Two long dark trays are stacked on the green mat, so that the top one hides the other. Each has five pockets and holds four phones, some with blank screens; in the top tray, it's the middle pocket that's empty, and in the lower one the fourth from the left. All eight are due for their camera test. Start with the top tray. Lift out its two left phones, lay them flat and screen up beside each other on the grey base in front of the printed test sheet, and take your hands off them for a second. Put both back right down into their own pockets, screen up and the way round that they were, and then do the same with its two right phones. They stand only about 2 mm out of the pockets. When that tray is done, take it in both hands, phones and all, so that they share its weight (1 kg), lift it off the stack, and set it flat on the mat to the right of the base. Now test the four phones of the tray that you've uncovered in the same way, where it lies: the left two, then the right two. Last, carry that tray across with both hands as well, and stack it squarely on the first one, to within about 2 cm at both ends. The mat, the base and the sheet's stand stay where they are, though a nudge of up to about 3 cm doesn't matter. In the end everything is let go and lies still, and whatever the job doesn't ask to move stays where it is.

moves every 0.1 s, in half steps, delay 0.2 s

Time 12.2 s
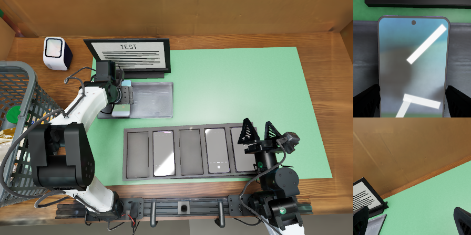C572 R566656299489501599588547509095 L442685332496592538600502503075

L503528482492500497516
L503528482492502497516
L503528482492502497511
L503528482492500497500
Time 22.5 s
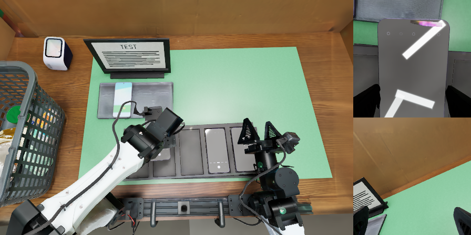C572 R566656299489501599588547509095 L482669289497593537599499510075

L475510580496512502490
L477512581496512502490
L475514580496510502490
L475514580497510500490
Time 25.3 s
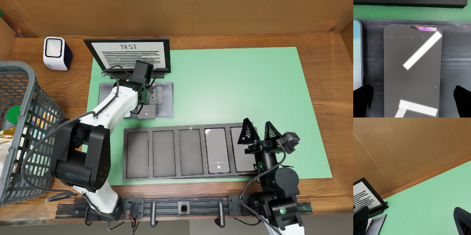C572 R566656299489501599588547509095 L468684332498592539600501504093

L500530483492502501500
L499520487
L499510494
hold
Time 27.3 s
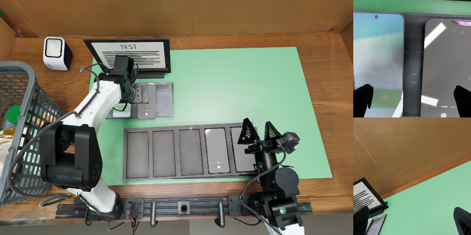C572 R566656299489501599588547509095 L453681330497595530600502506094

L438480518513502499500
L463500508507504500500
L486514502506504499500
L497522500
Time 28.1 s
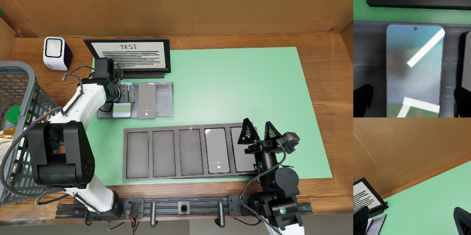C572 R566656299489501599588547509095 L442684332497593536600501504094

L498518499
L498518499
L500516497498500499500
L501508498
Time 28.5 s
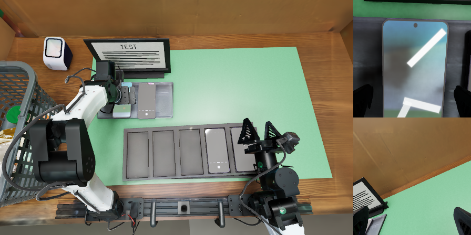C572 R566656299489501599588547509095 L442688332498593536600501504094

L500504500
hold
hold
L499498502500500500470
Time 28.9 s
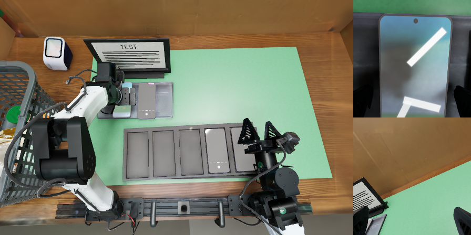C572 R566656299489501599588547509095 L442689332498594535600501504094

L499498502500500500470
L499498502500500500485
L497498500500500500489
L497498500500500500489
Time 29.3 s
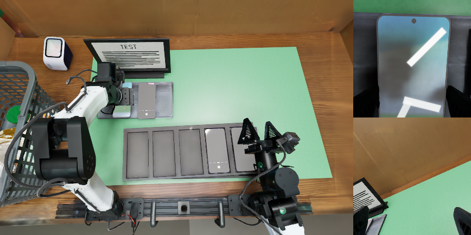C572 R566656299489501599588547509095 L442689332498594535600500504075

L497498500500500500489
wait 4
L499452502
L499408502
L508380481507498500490
L518362471519496501490
L528380461524496500490
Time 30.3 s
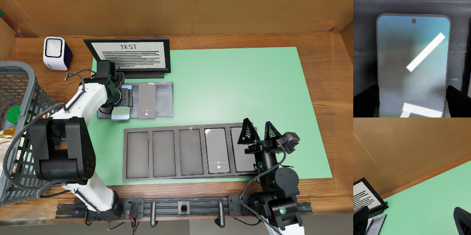C572 R566656299489501599588547509095 L442687328498596526600501503075

L533420443520496502490
L538466422509496501490
L527484445504494501490
L521478449509492501490
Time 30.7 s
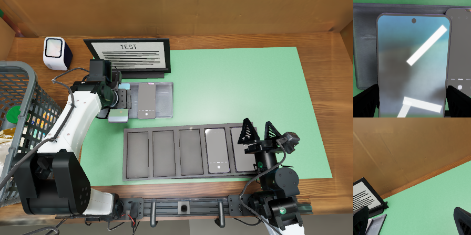C572 R566656299489501599588547509095 L445673319499594533600500503075

L523474443510492503490
L531474429512494504490
L522472455513494502490
L517476451510492503490
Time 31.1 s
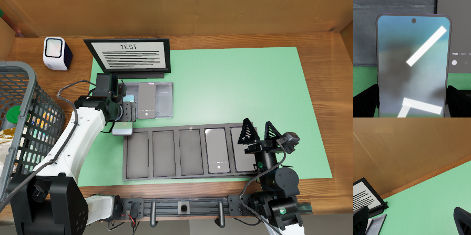C572 R566656299489501599588547509095 L450673308499595531600500503075

L520482441509492501490
L527484424508492503490
L519482449510492503490
L516482453510490503490
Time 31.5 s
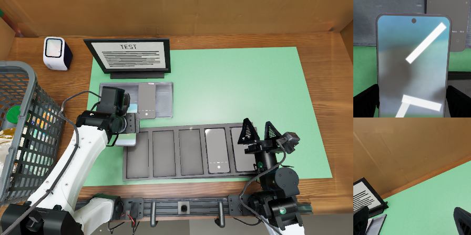C572 R566656299489501599588547509095 L454672298499595532600500503075

L518486444510490503490
L523488426509492501490
L515486452509490501490
L509496463509488501490
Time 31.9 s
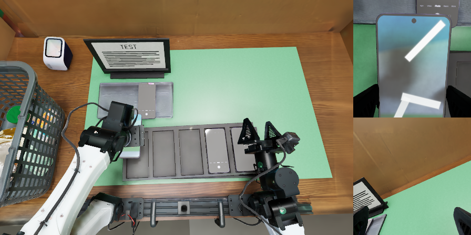C572 R566656299489501599588547509095 L458672287499594533600500502075

L507508466510488503490
L509512460508490503490
L506508467509490501490
L503504475509490501490
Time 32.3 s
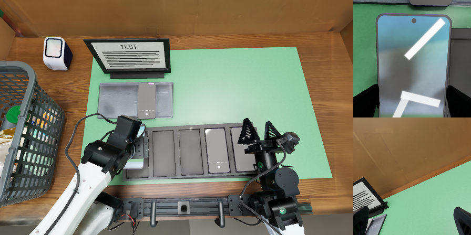C572 R566656299489501599588547509095 L462673279499594533600500503075

L501502481509490501490
L499504492509490501490
L496508499508492503490
L493510503508492503490
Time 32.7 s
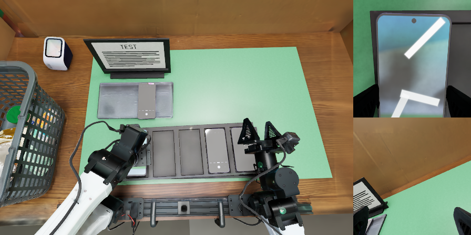C572 R566656299489501599588547509095 L463675274499594533600500504075

L495510507510494503490
L495512507510496503490
L497508505508496503490
L497502505508496503490
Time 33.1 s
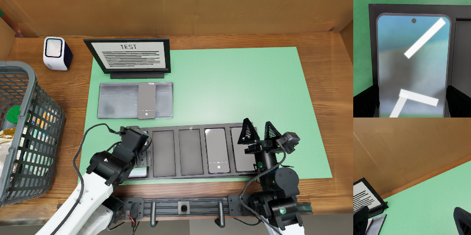C572 R566656299489501599588547509095 L463677273498594534600500506075

L498496506508496503490
L498496506508496503490
L497496505508496503490
L495496507508496503490
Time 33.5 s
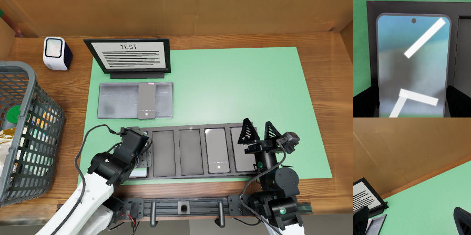C572 R566656299489501599588547509095 L463679273498594534600500506075

L497496505507496500490
L497496505506498499490
L500496503
hold
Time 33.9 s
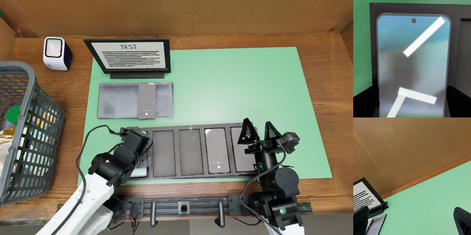C572 R566656299489501599588547509095 L463679273496593536600501507075

hold
hold
L500506500
L500512500
L500516497
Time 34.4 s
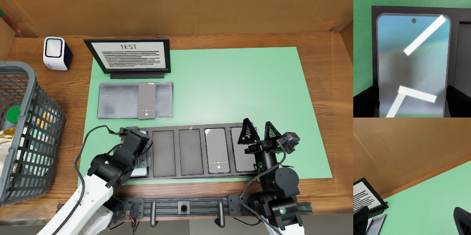C572 R566656299489501599588547509095 L463678274497593537600500508075

L500510497
L500506497
hold
hold
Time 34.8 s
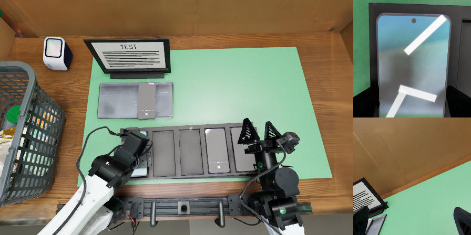C572 R566656299489501599588547509095 L463680274497593537600500508075

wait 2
L501506498
L501508498
L500510497
L500510497
L500510497
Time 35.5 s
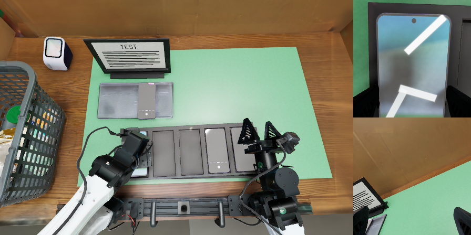C572 R566656299489501599588547509095 L463680274497593538600500508075

L500510497
L498512499
L498512499
L498510499499502502514
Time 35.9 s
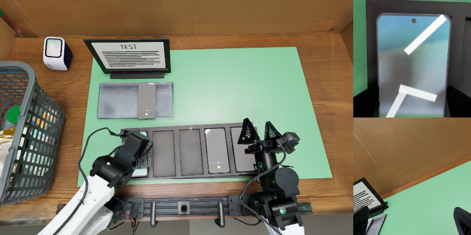C572 R566656299489501599588547509095 L463682274497593538600500508075

L500506497499502502514
L497504498498502503510
L496506495
L496506495
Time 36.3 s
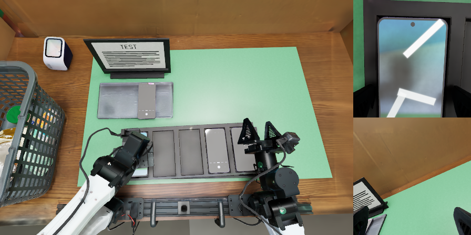C572 R566656299489501599588547509095 L463682274497592539600500508088

L499506494
L499504494
L498504496
L498502496
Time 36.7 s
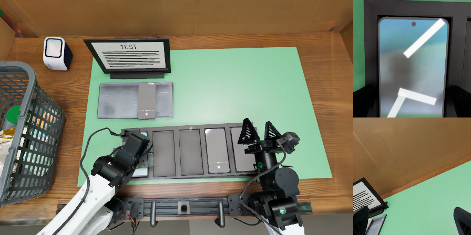C572 R566656299489501599588547509095 L463683274497592538600500508088

L498502496
L500502497
hold
hold
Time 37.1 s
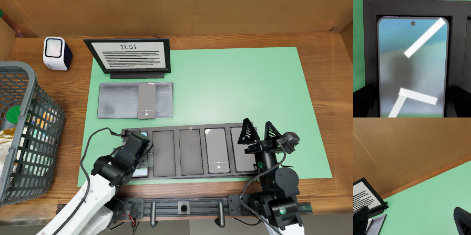C572 R566656299489501599588547509095 L463683274497592538600501507088

L503488502501498498500
L504472508
L508438530
L513404558506500495500
L518414592511500491500
L517446600509502491500
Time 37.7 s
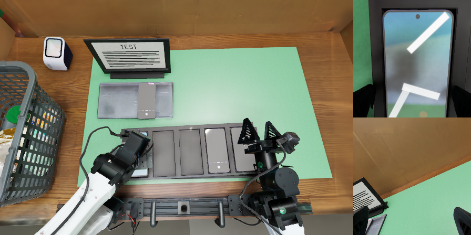C572 R566656299489501599588547509095 L462679274494594534600504506088

L515476596505504493500
L515480569505504493500
L515476572506504492506
L516476585509502491506
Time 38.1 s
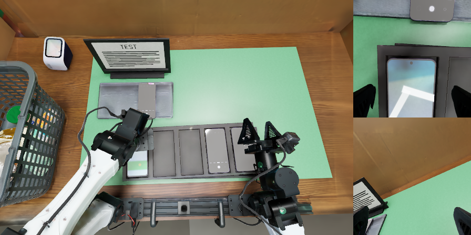C572 R566656299489501599588547509095 L463673287493594534600505507088

L516478602509502491500
L513480575507502493500
L512480577506502492500
L512478587506502492500
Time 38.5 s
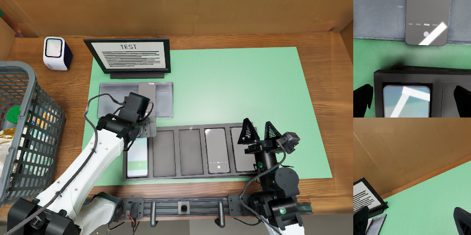C572 R566656299489501599588547509095 L464673298493594534600505506093

L513478602509500491500
L513480575509502491500
L512480577509502491500
L511480589507502493500
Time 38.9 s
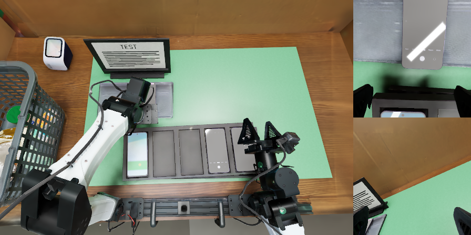C572 R566656299489501599588547509095 L465673309494594533600505506093

L512482604506500492500
L508484575505500493500
L506506561505500493500
L506524558505500493500
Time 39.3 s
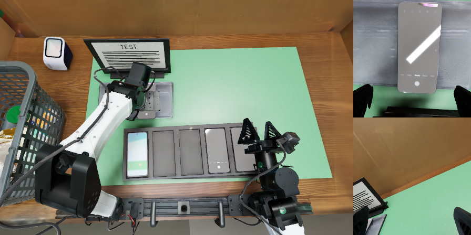C572 R566656299489501599588547509095 L466673321494594534600504505093

L505536565505500493500
L504522550505500493500
L503514537507500493500
L505510531510500493500
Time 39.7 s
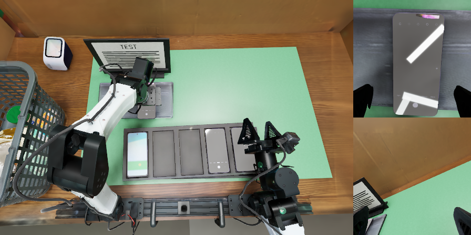C572 R566656299489501599588547509095 L467680327494595532600505504093

L503518524507498493500
L499526512502498494500
L498530503
L499526502
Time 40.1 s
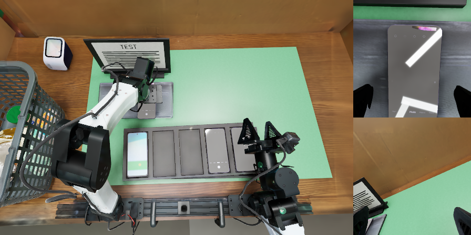C572 R566656299489501599588547509095 L467682331495593536600504504093

L500524503
L502522504
L502524504
L503522502499500494500
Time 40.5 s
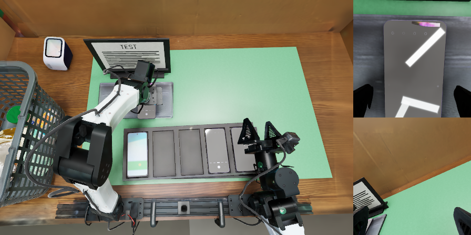C572 R566656299489501599588547509095 L467686331495593536600504504093

L502516501
L502510501
L502506504502500494500
L504504505502500494500
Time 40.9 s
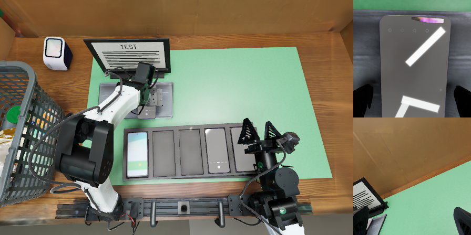C572 R566656299489501599588547509095 L467688331495594535600504504093

L502504504
L500504503
L499504502
hold
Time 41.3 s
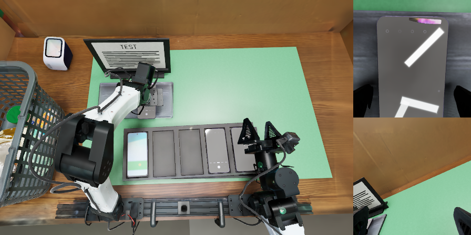C572 R566656299489501599588547509095 L468688331497593536600502504093

hold
hold
hold
hold
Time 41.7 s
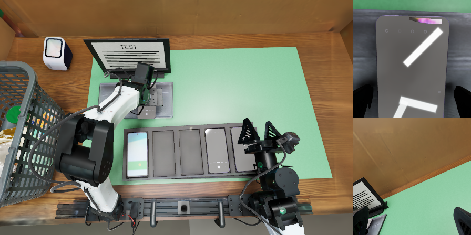C572 R566656299489501599588547509095 L468689331498593535600501504093

L500500500500500500470
L500500500500500500470
L500500500500500500485
L500500500500500500489
L500500500500500500489
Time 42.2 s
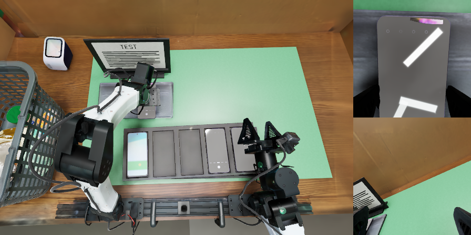C572 R566656299489501599588547509095 L468689331497593536600501504075

L500500500500500500489
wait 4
L500456500
L501412498
L511382481
L522360472514498498490
L535372464523498495490
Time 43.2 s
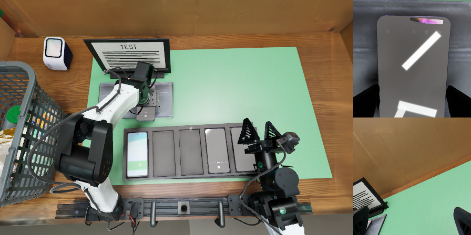C572 R566656299489501599588547509095 L467687328496596528600503504075

L546400456526498494490
L542438437518496496490
L532466427510494500490
L529468428512492501490
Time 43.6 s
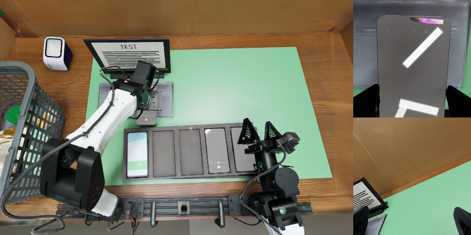C572 R566656299489501599588547509095 L471674319498595531600501502075

L527462431514490500490
L527460431514490500490
L524462431514490500490
L523466430514490500490
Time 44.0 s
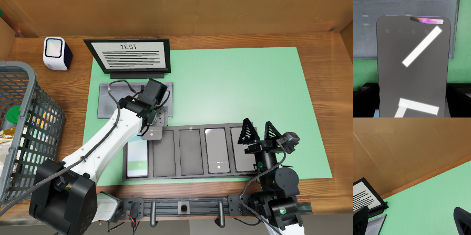C572 R566656299489501599588547509095 L477674305499595530600501502075

L523468430514490500490
L523468430514488500490
L521470432514488500490
L517482441516488499490
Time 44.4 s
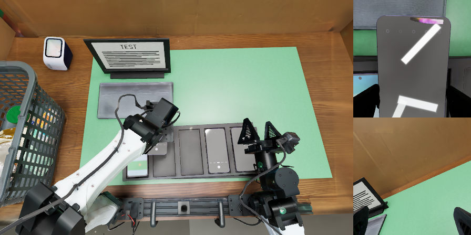C572 R566656299489501599588547509095 L482673291498595531600502502075

L514490453514488498490
L508494464514488498490
L507492476514488498490
L509488484514490498490
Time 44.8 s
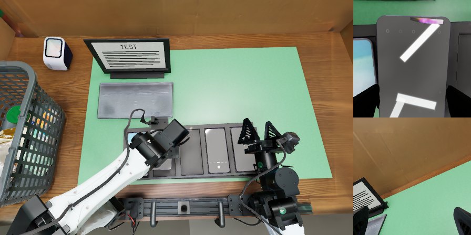C572 R566656299489501599588547509095 L486675279497595531600502502075

L507484493515490496490
L504486501515492496490
L501490508515494496490
L502492511514496498490
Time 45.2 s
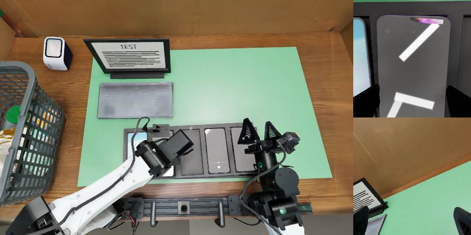C572 R566656299489501599588547509095 L487677274496595531600503505075

L500492510513496499490
L500494510513498499490
L500494510513498499490
L500490510512498501490
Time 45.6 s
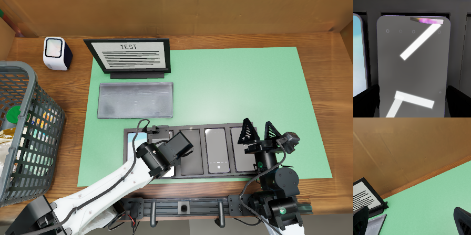C572 R566656299489501599588547509095 L487679274497595532600501506075

L500486510512498501490
L502484511512498501490
L501484508512498501490
L501484508512498501490
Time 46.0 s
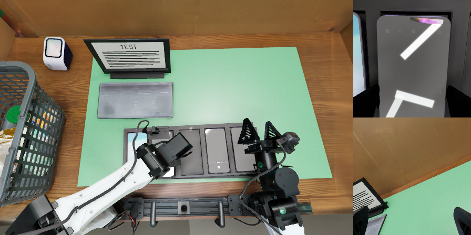C572 R566656299489501599588547509095 L487680274497594533600501507075

L501484508510498500490
L501486508508498499490
L503488507
L502490504
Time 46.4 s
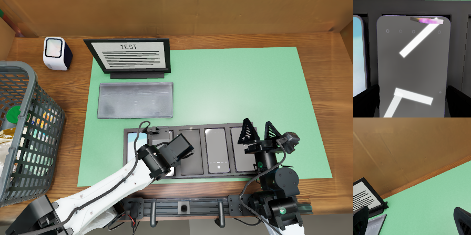C572 R566656299489501599588547509095 L487679275495593535600502507075

L503494502
L503496502
hold
hold
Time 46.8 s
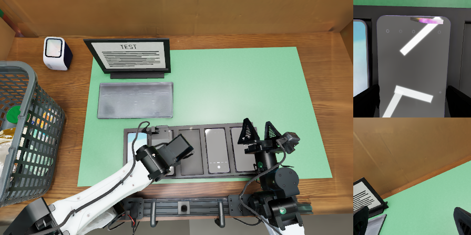C572 R566656299489501599588547509095 L487678275495593537600502508075

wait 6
L504504501
L504510501498502499490
L503510500
L496512495
L496512492
